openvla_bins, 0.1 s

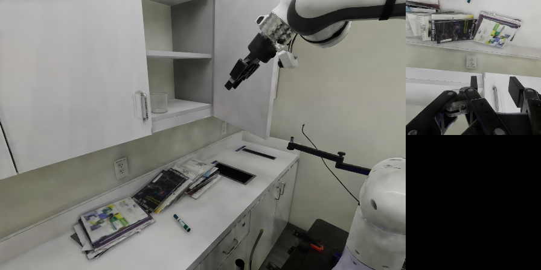R 94 -162 653, -55 62 56, -52 27 -81, 45. Camera 760, 0 -94 -33

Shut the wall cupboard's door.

148 127 126 128 124 126 78
